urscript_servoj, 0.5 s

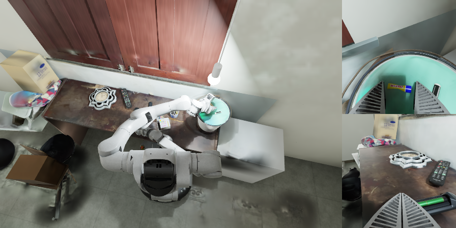R joints -80 -6 -51 -87 5 -17 4, 452 291 76, 54 75 -38, 81 -58 0, 0. L joints 24 -8 71 -79 -91 49 52, 517 -343 256, 50 -50 -71, -71 -71 0, 58. Camera -200 -41 1403, 49 0 -87, 2 -100 1
servoj([-1.4039, -0.0983, -0.8951, -1.5144, 0.0913, -0.2976, 0.0670]) # right
rq_move(255) # right
servoj([0.4209, -0.1466, 1.2344, -1.3761, -1.5798, 0.8602, 0.9143]) # left
rq_move(132) # left

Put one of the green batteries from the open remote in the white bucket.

servoj([0.1585, 0.1224, 1.4014, -1.6379, -2.1313, 0.7047, 1.1107]) # left
rq_move(206) # left
